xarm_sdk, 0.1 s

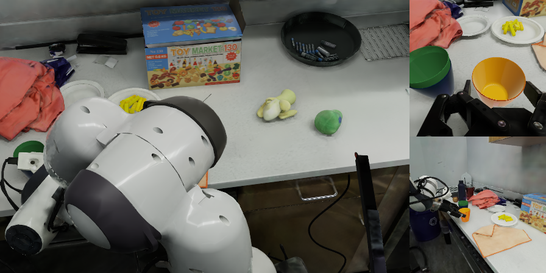R 516 171 54, 78 -32 -54, -40 -91 -5, 88. Camera -252 119 1015, 60 -23 -76, -35 -94 0
arm.set_servo_cartesian([516.5, 170.6, 54.5, -174.5, -57.5, -28.5])
arm.set_gripper_position(846)

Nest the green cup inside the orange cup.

arm.set_servo_cartesian([505.2, 178.0, 114.1, -165.6, -47.4, -39.3])
arm.set_gripper_position(850)
